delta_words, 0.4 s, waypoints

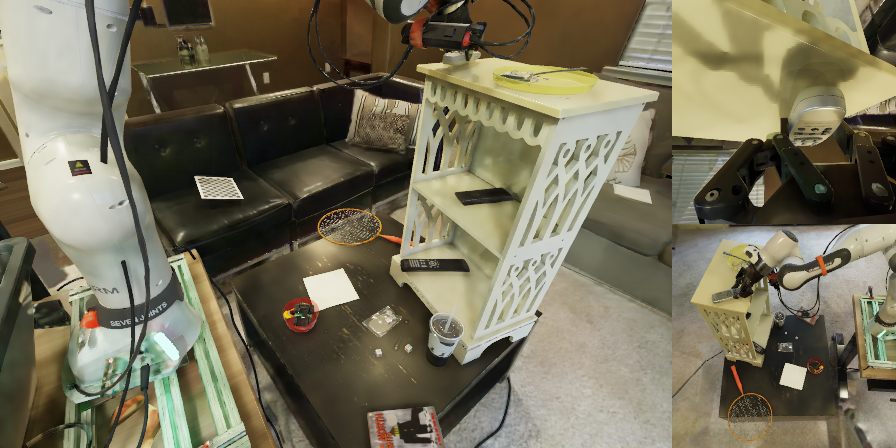R 297 128 889, 46 69 56, -77 -1 64, 46. Camera 900, -1 58 81, 100 1 0

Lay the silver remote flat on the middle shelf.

R left 54 up 33 near 49 tipnear 1 cw 2 tipright 1 close 40
